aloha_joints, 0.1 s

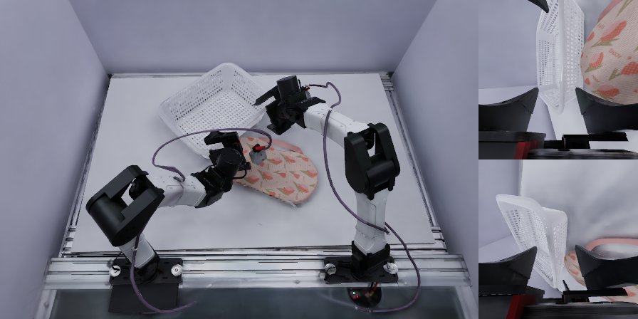R joints 24 119 90 -17 1 76, 491 -48 102, 62 26 -73, -55 -52 -65, 87. L joints -48 95 40 32 -37 53, 362 96 121, 93 -13 -33, -36 -32 -88, 87. Camera -167 42 954, 49 0 -87, -1 -100 0
[-0.835, 1.652, 0.691, 0.555, -0.640, 0.932, 0.99, 0.415, 2.082, 1.574, -0.291, 0.025, 1.320, 1.00]

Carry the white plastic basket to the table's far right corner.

[-0.804, 1.671, 0.653, 0.629, -0.588, 0.960, 0.83, 0.422, 2.119, 1.614, -0.253, 0.034, 1.341, 0.83]
